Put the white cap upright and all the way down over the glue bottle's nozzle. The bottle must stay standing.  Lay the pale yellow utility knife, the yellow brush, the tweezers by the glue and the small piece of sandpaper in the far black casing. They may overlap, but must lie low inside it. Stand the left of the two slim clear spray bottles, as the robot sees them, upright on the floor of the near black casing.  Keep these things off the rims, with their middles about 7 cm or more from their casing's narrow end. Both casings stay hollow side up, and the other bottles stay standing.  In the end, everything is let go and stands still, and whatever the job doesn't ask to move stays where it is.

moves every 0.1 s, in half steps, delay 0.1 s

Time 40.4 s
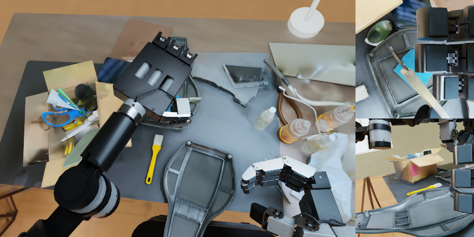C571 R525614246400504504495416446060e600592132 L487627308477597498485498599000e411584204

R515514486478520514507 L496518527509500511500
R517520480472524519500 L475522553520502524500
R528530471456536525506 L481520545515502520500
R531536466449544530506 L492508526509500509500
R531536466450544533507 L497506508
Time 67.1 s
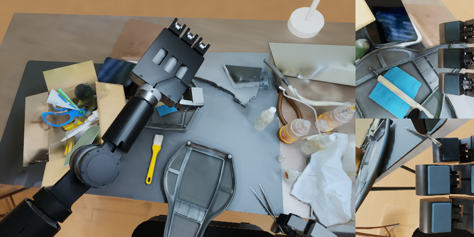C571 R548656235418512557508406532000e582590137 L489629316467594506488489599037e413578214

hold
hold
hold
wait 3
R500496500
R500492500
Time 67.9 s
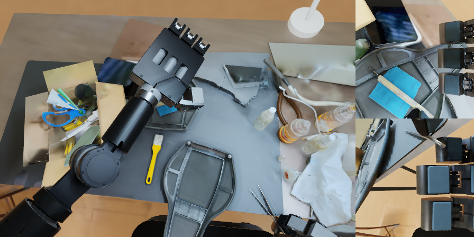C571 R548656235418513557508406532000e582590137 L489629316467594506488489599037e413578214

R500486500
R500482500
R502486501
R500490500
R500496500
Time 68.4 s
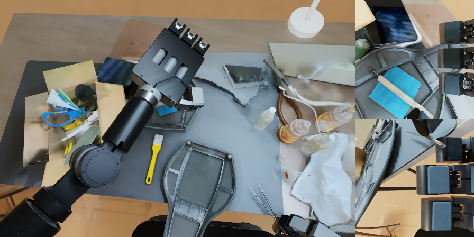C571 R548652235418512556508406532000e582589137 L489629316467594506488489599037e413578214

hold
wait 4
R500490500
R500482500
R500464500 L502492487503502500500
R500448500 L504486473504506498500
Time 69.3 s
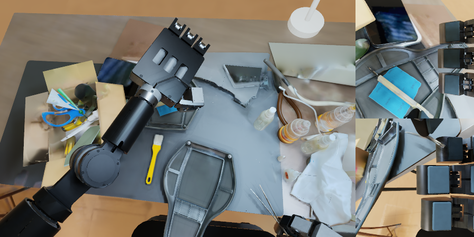C571 R548648235418512556508406532000e581589137 L490628316467594508489488599037e410579213

R494438505503498500500 L511470446507516493500
R488434511506494499500 L513458426512524489500
R471444524514484498500 L514452407515528489500
R456450535522476496500e522514521 L514444400517530490500
R442456547529466496500e534518529 L514444397518532488500
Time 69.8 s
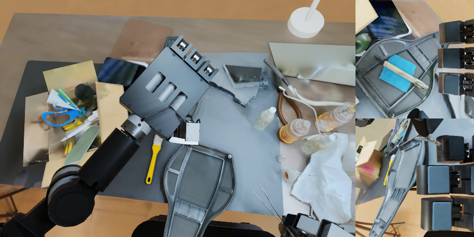C571 R542632239413509548503403524000e580589139 L495616295481595524508477597037e393582209

R434462556533460494500 L512442399520532489500
R431462559535460495500 L514442397520532489500
R431462559535460495500 L516442397518532488500
R430460561535460495500 L512452413519528491500
R429460560533460494500 L513462426516524491500
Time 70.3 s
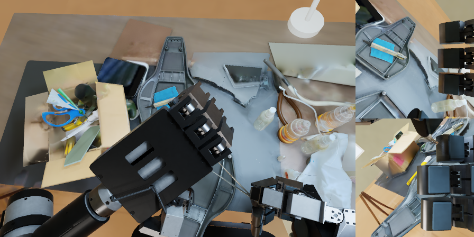C571 R525623253402503517496400494000e587593147 L499602269500591541530461587037e375576213

R438466554531464495500 L509484455512516494500
R444468549528468498500e506500543 L505504482508510496500
R460476536521476498500e498498528 L504510498504506498500
R473484520513486499500 L503510507
R488492511506494499500 L501508506
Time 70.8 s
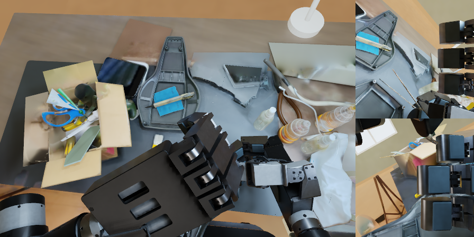C571 R509615265401506488498405469000e590593159 L501600262509588547538453580037e371572217

R498498503
hold
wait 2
L499508502502502497500
L498516506505504493500
L497530515511508488500
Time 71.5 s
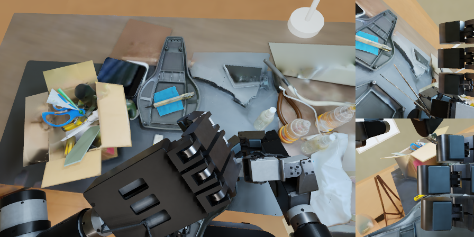C571 R509614266401506488498405468000e590593160 L501602262511587548538452579037e372572218

L495542521515510482500
L497542522512508486500
L502538521509506491500
L505534521505502496500
L509524516e536496515
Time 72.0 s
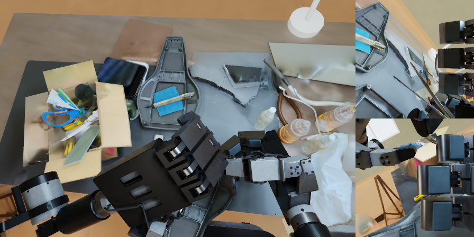C571 R509614266401506488498405468000e590593160 L500613267524581554537441572037e380573219

L506514509e523488519
L505500506
L500500503
hold
hold
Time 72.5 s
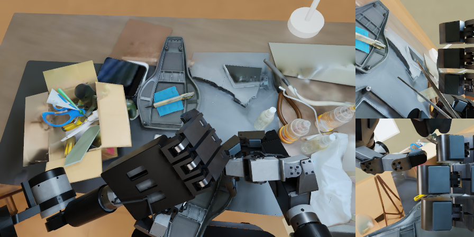C571 R509614266401506488498405468000e590593160 L501615269524580554537441572037e385572221

hold
L499498502500500500494
L500498500500500500494
L502498501500500500492
L502494501500500500491
L500496503500500500493e502486514
L502498501500500500491e506486516
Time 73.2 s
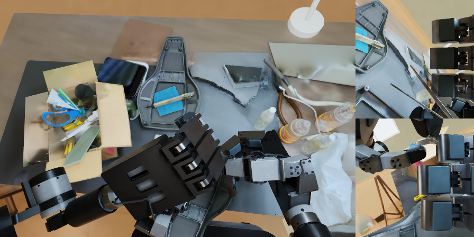C571 R509614266401506488498405468000e590593160 L502615269524581554537441572018e385572221

hold
hold
L499498502
hold
Le505490511
Le505492511
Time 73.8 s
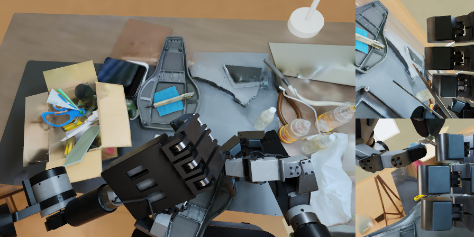C571 R509614266401507488498405468000e590593160 L502615269524581554537441572013e386570224

hold
hold
hold
hold
hold
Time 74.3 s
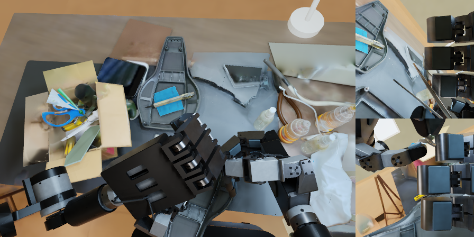C571 R509614266401506488498405468000e590593160 L502614269524581554537441572013e386569224

hold
L500500500500500500495
L500500500500500500495
hold
hold
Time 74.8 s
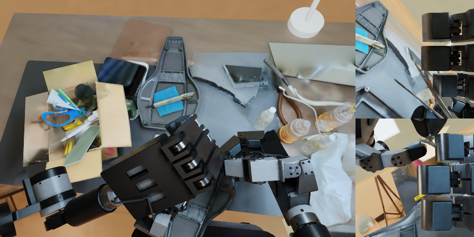C571 R509614266401506488498405468000e590593160 L502614269524581554537441572005e386569225

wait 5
R500500500500500500514
R500500500500500500514
R500500500500500500506
hold
hold
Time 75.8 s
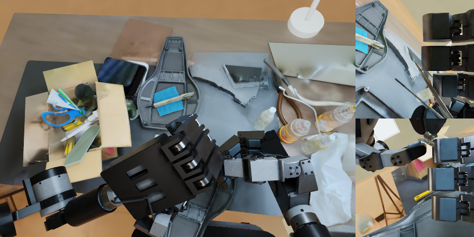C571 R509614266401507488498405468015e590593160 L502614269524581554537441572005e386569225

hold
hold
R500500500500500500513
R500500500500500500514
hold
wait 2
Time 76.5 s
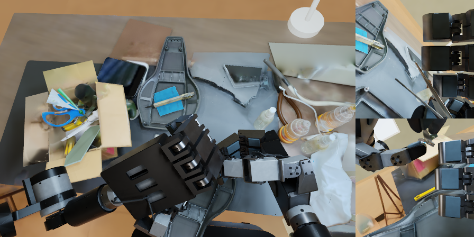C571 R509614266401507488498405468028e590593160 L502614269524581554537441572005e386569225

hold
hold
R500500500500500500507
R500500500500500500507
hold
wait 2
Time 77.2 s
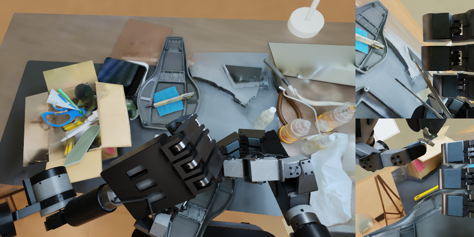C571 R509614266401507488498405468035e591594160 L502614269524581554537441572005e386569225

R508498496
R515498493 L497500500
R531498487 L485500511499498502500
R545496481 L472502519498496503500
R549480483508500499513e531506463 L460512543491482509500
R544460487517500497513e529506462 L452522562485470514500
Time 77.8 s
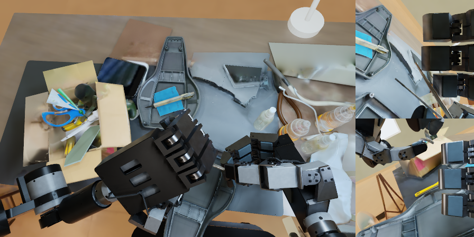C571 R516613263401507487498406466040e596595157 L498615273520582554535443574005e384569225

R529426501532500496513 L452536579475456522500e482502495
R512402514545498492510 L458546591469444527500e506518485
R502384521554498489513 L464548590466442525500
R497372525559498490511 L465550588467444523500
R484378516560494484500 L475552563471456517500
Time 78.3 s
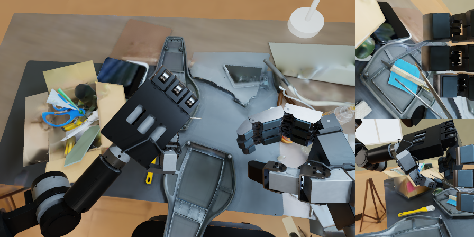C571 R522585266402517493493429430071e604595156 L484626299474592530501469595005e386573221

R475390507560490481500 L487550542479468509500
R453410484561480472500 L496534524489484505500
R432432462561474462500 L501522508496494502500
R428474457556470451500 L499512502e511508491
R427508454552470444500 Le501506491
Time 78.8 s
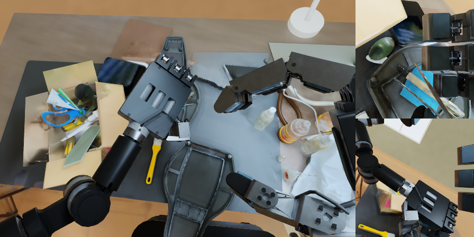C571 R507564259413549491498479402070e613593172 L482636305465592515488480597005e398577217

R446554472542474434500
R466590489533480428500
R496604509526488428500
R518612523522494427500
R542608534519496431500
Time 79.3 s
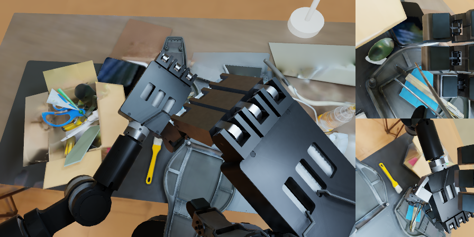C571 R501587259466594504510508401070e618590182 L482635305465593515487479597005e398577217

R562602544518498432500
R577590544518496429500e441518449
R583584539518494429500e469504485
R590568539523486428500
R591550537525480430500
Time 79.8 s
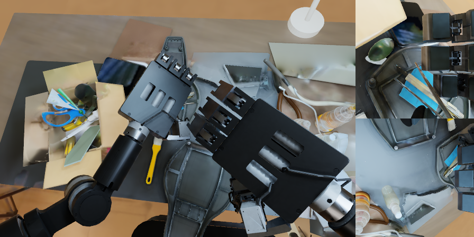C571 R521611270529593523524516404070e613591179 L482635305465593515488479597005e398577217

R580532529525472437500
R569518524525466444500
R545520529518470457500
R526528533514474466500
R502540543509486480500
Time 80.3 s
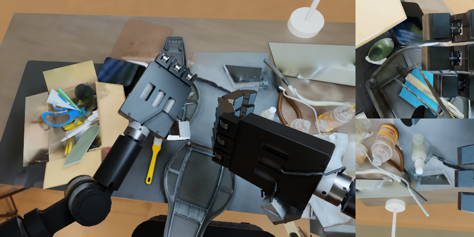C571 R536618277557564551555516418070e622585190 L482635305465593515488479597005e398577216

R486556548503494492500
R487556542
R491552533
R496536519
R501522508
